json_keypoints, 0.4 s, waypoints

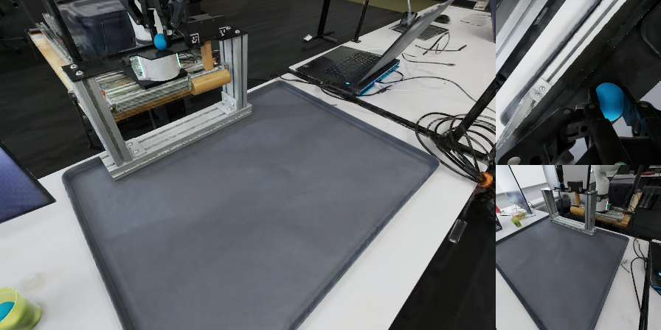R 365 -125 291, 0 -1 -100, 76 65 0, 26. Camera 920 -361 487, -52 47 -72, 66 75 1
{"arm": {"points": [365.3, -124.1, 410.6, 347.9, -139.6, 290.7, 382.9, -110.0, 290.6]}}

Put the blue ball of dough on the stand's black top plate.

{"arm": {"points": [365.4, -124.2, 410.7, 337.8, -148.1, 290.8, 393.4, -101.2, 290.7]}}
